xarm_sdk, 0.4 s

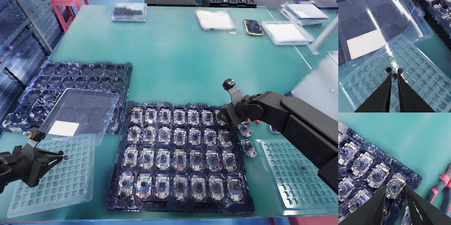R 643 -241 40, 42 27 -87, 53 -85 0, 43. L 492 302 28, 50 -31 -81, -53 -85 0, 12. Camera 330 -21 518, 55 -4 -83, -2 -100 3
right.set_servo_cartesian([642.7, -241.3, 39.5, -179.7, -29.8, 32.2])
right.set_gripper_position(363)
left.set_servo_cartesian([492.1, 302.4, 27.8, -180.0, -35.9, -31.8])
left.set_gripper_position(106)

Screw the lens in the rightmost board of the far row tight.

right.set_servo_cartesian([642.5, -239.7, 40.8, -180.1, -29.8, 32.6])
right.set_gripper_position(357)
left.set_servo_cartesian([492.2, 302.5, 27.9, -179.9, -35.8, -31.7])
left.set_gripper_position(55)
